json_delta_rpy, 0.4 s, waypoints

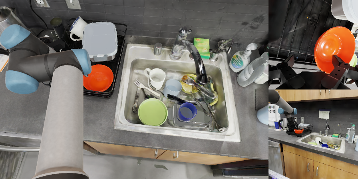R 658 187 115, 7 -35 -93, 18 -92 36, 85. Camera 285 -57 753, 45 0 -89, 0 -100 0

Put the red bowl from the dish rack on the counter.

{"arm": {"position": {"x": -0.3, "y": 1.0, "z": -1.8}, "rotation": {"roll": -0.1, "pitch": 0.1, "yaw": 0.1}}}
